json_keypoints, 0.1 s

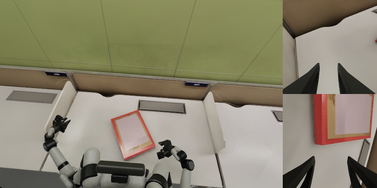R 271 -213 151, 39 57 -72, 68 35 64, 55. L 394 529 217, 87 -30 -39, -38 -91 -17, 30. Camera -113 -68 1244, 63 3 -78, 8 -100 2
{"right": {"points": [224.3, -281.5, 238.2, 245.7, -226.1, 127.3, 296.7, -200.0, 175.6]}, "left": {"points": [289.8, 564.5, 263.3, 384.8, 506.1, 212.3, 404.1, 551.7, 221.0]}}

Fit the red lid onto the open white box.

{"done": true}
